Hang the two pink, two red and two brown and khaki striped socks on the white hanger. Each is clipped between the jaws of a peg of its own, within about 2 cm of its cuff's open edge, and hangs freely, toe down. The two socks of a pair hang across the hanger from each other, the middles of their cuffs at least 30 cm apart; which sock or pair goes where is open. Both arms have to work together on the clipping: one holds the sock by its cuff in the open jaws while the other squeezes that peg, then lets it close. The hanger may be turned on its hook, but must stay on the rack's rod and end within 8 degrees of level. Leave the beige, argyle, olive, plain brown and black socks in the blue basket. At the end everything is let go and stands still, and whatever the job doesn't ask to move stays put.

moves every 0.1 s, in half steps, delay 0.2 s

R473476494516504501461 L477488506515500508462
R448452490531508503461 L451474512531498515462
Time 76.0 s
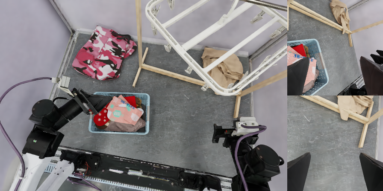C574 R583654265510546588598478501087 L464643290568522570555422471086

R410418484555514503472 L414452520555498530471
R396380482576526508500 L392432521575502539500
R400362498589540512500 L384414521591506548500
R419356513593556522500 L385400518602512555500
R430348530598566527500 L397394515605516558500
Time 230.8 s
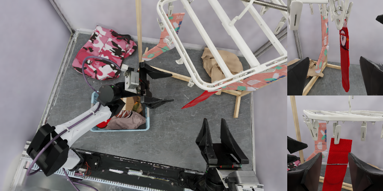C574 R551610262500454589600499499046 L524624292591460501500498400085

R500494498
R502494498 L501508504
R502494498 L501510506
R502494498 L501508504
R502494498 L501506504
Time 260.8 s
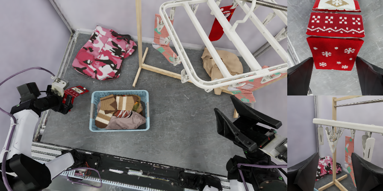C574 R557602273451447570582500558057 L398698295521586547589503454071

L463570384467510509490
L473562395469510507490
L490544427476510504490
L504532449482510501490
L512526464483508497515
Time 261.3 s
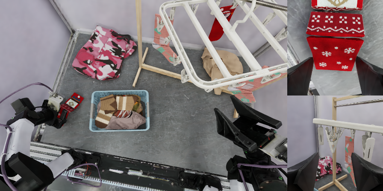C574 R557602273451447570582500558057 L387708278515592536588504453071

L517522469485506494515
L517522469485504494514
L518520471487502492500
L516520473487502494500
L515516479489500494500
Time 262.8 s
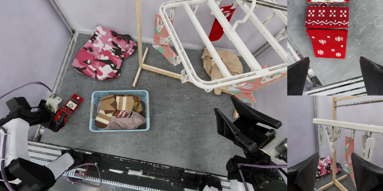C574 R557602273451447570582500558057 L390700275518594529586500448085

L565490652528490485500
L551482640531488489500
L540476625531488489500
L523472592527488492500
L513470567523490492500
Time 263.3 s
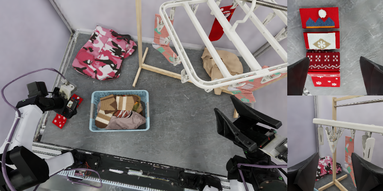C574 R557602273451447570582500558057 L403703292523592531584497446085

L506472552521494495500
L507472543517496495500
L507472541517498495500
L508474539515498495500
L506476536515500495500
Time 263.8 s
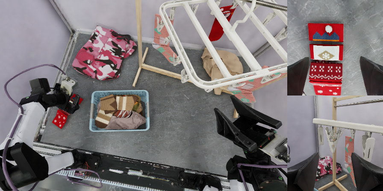C574 R557602273451447570582500558057 L404702297523590536587498450085

L506482525512500498500
L502490514506500499500
L501496504
hold
hold
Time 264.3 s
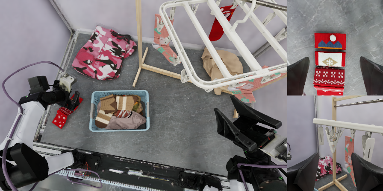C574 R557602273451447570582500558057 L405699302525587542587499451085

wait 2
R486494512 L497520507489502508500
R472488525 L494538515478504514500
R465482536 L493552519471506519500
R473478547500506502500 L487562510465504520500
R484480553498512502500 L485560492470500517500
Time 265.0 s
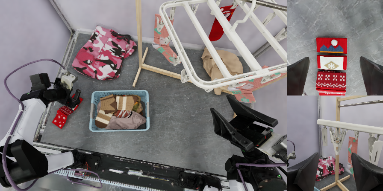C574 R552601273448448567579499561057 L406701306524588540586500448085

R489480555498512502500 L483552484480498513500
R490480550500512502500 L485550480485496510500
R491480544500512502500 L487548482491498508500
R497482529502510502500 L489546482491498508500
R505488517502510500500 L492540477489498506500
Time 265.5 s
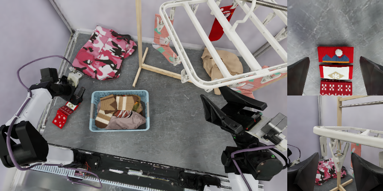C574 R546598283448449568579501561057 L405708309520593531585500447085

R511492508502508500500 L493530479489498506500
R511492504502508500500 L493526479491498506500
R509492503502506502500 L492526477491498506500
R509492503504506501500 L492526477491498506500
R506492501504504501500 L495524479490498504500
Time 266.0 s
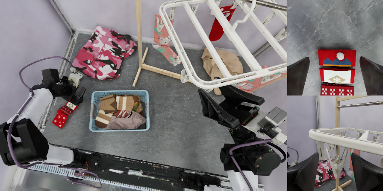C574 R545598285449449570580501560057 L405710309519593531585500447085

R504492499 L495516485492498503500
R502494500 L497508492
R502494498 L499500496
R502496498
R500496498
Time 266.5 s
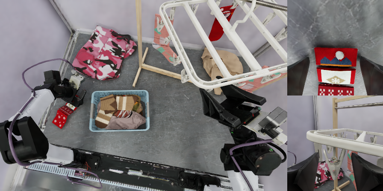C574 R546597286451449570582501558057 L404713306517595527585500448085

hold
hold
hold
hold
R498502500489500492489 L502498500500502498472
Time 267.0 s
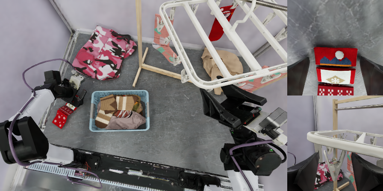C574 R546597286451448570582500558057 L404714306516595527585500448085

R498504498479500485489 L500498500500502498472
R491506508480500487491 L502498500500502498479
R484514513482498489500 L500498500500500498488
R486526514487498492500 L500470500500500498488
R488530516487498494500 L502440500500500498488
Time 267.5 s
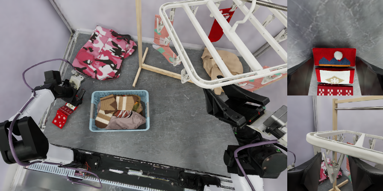C574 R546593286450452572582499557047 L404714306516595527585500448069

R494526511489496498500 L502400502506500497490
R497520509491496497500 L501366508512500496490
R499516508494496499490 L505332507521500491490
R501512508494496499490 L509314503524500486490
R503510506496496499485 L513308494523500482490
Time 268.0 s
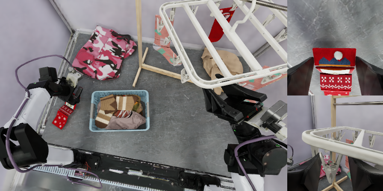C574 R546596288449455574583500556045 L404702306517595528585500448069

R505506503498496498491 L514306486523498480490
R504504501498496498473 L516308483523500478490
R502502500498496498477 L519312479521500476490
R499502496498496500483 L519312479522500474490
R497500492498496500489 L521312478522500474490
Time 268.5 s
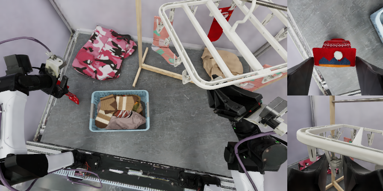C574 R547597290449457575583500556022 L405666309523586545586504449069

R495502495505496503490 L539324476524502470490
R495502497509496507490 L555340477521504466490
R496502499514496510490 L606394465526510457490
R494508501514496510490 L645434458531514451490
R494512501509498509490 L681472453538518445490
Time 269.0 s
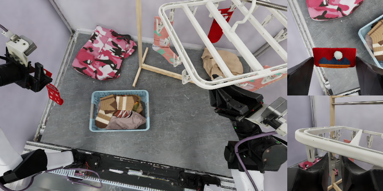C574 R547596289450454573582500557019 L409628308532571563586507449069

R498510500505500507490 L693460465554518447490
R498510498 L686442486568514446490
R496512501 L681436503570510444490
R494516501 L674436513570506442490
R494516501 L669434517567500441490
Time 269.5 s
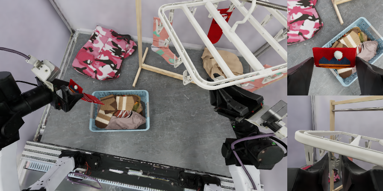C574 R547595289451448570582498557019 L444630292559548565577492437070

R494512501 L665428518567494439490
R496504499 L661416517568492434490
R495500497 L656408513570490430490
R497500496 L652406510569488426490
R497500496 L653402504567490422490
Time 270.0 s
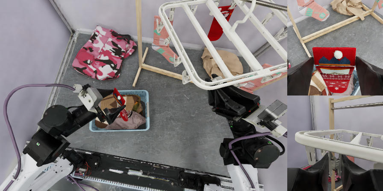C574 R547597290452448571582501557019 L482634285578513561562493422070

L659402493568492420490
R497498496 L664402484568496418490
L667402477570498418490
L649402494561498425490
L632390513552496433490
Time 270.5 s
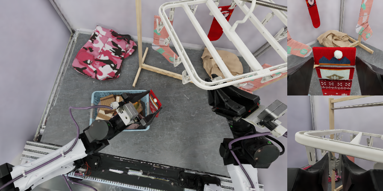C574 R547597290452448571582501557019 L514634284580479555556498417070

L595370537541492441490
L553366550529490451490
L528374548520490460490
L525410545514492473490
L512454537506492487490
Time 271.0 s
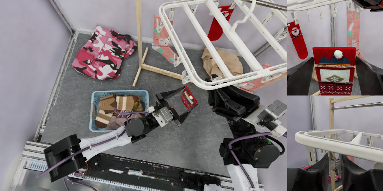C574 R547597290452448571582501557019 L542627287574450546554502416070

L501476530503492491490
L493482521503492493490
L491480520503492493490
L491482520503492493490
L489480518503492493490
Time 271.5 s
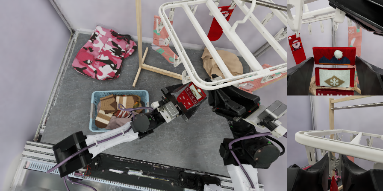C574 R547597290452448571582501557019 L546621290570445545554501416070

L491482518503494493490
L492488511503496495490
L493490507
L496494501
L497494496
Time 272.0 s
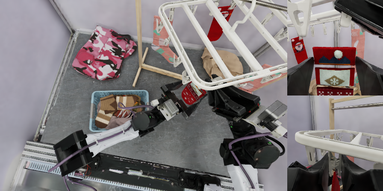C574 R547597290452448571582501557019 L545619292569443546556501417070

L498496498
hold
hold
hold
hold
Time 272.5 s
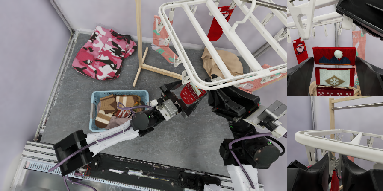C574 R547597290452448571582501557019 L545618292568442545557501418070

L498490500
L496480503
L493470505
L491462508
L491466506
L492470499
L491468493
L491464491
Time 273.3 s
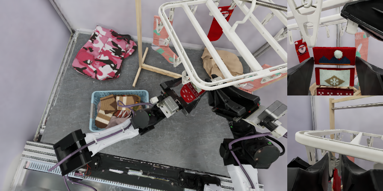C574 R547597290452448571582501557019 L545617294567442546558501418070

L488456490
L488452490
L486450490
L486450490
L489454492
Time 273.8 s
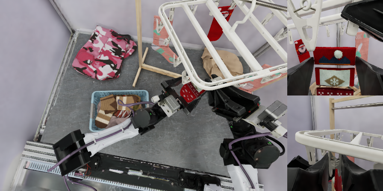C574 R547597290452448571582501557019 L545616294568443547558502418070

L491456491
L491460491
L489464492
L489468492
L488468490
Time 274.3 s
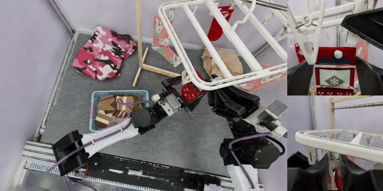C574 R547597290452448571582501557019 L545613295568443547558502418070

L486466490
L486466490
L488468490
L491476493
L497488494
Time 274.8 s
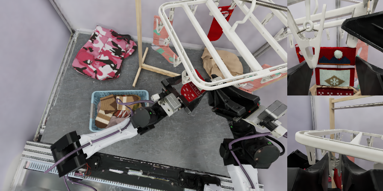C574 R547597290452448571582501557019 L545611294568443547558502418070

L497490496
L497490496
L497490496
L497490496
L497490496
L497490496
L497492496
L497492496
L497492496
L497492496
L497492496
L497492496
L497492496
L497492496
L497494496
L498494498
L498494498
R500504502 L498494498
R500504502 L498494498
R501504504 L498494498
R501504504 L498496498
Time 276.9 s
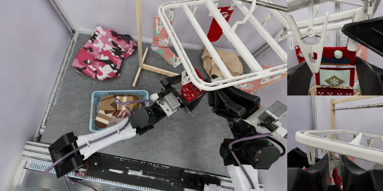C574 R546596289451448570582500557019 L544610294568443546557501418070

R501504504 L498496498
R501504504 L498496498
R501504504 L498496498
R501504504 L498496498
R501504504 L498496498
R501504504
R501504504 L498496498
R501504504
R501504504
R501504504 L501492496
R501504504 L503486493
R502502502 L503490495
L506496499
R504500501500502500528 L506502499
R504500501500502500528 L506502499
R502500500500500500524 L506506501
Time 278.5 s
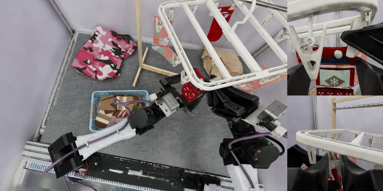C574 R546597289451448570581501558020 L543607293567441546557501418070

R498504498 L515522504495498507490
R496508499 L517524503495498509490
R496508501 L515524504495498507490
R496506501 L515524504495498507490
R496508501 L514524502495498507490
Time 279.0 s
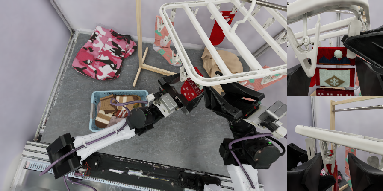C574 R546596290452447570582501557045 L542605293565439545557501418070

R498508500 L514522502497500507490
R509512480 L514522502497500507490
R522518462 L514522502499502506490
R539532439496498499500 L512520502499500506490
R548538423496498499500 L507516505
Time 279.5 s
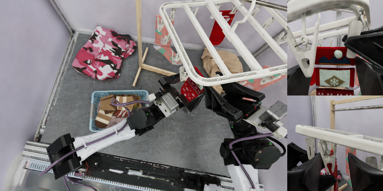C574 R547596289451448570582500557045 L543605293566441547558500418070

R553542413495498497500 L508530509
R552544407495496497500 L506544513
R541528414 L508558515
R528514423504494497500 L509568517
R506496446508492499500 L506562515497500507517
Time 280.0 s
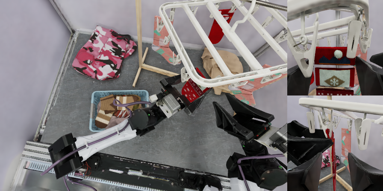C574 R559608276451456575583503555045 L544606293565440546558500418070

R496486464510494498500 L504556514497500509517
R490478477512496500500 L502548514497500509515
R495478483512500502500 L500546514495500509500
R500478488511502502500 L503548516496498511500
R502480489511504504500 L503550518494498511500
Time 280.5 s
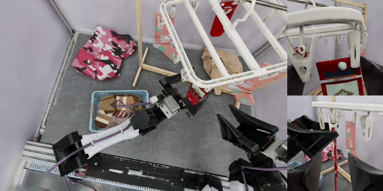C574 R561612270447458574581502559045 L545608293564438545557500418085

R505480491509504503500 L504546514496498511500
R505484495509504503500 L504532512495500507500
R508488499505504503500 L500518510
R509492503503504504500 L479512497
R509496503 L462514480
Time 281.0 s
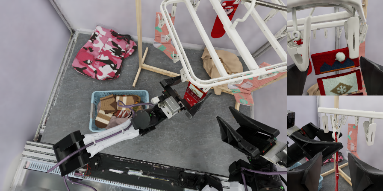C574 R560610267446455572580499560045 L546614293567442546557501418085

R507498503 L436514458495500505500
R503500504 L411478439494500503500
L389444427494500501500
L384436421492498503500
L408460430489498508500
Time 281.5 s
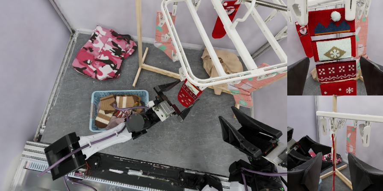C574 R561609267448454572581500558045 L538626290573452549557503418085

L435490446488498512500
L469510473488498514500
L490522489490496512500
L499514496493496507500
L497504494
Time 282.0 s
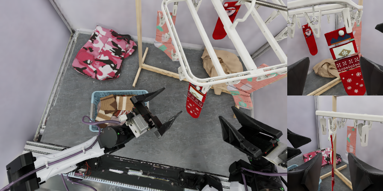C574 R561609268449454572582500558045 L523618279575456550556502417085

L497496492
L495494493
L495492493
L493490497
L491488497
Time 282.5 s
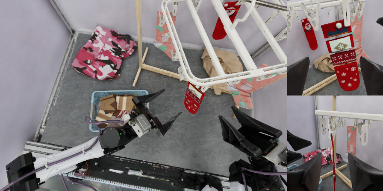C574 R561609268449454573582501558045 L523621279576459551557502418085

L494490499
L498494498
hold
hold
hold
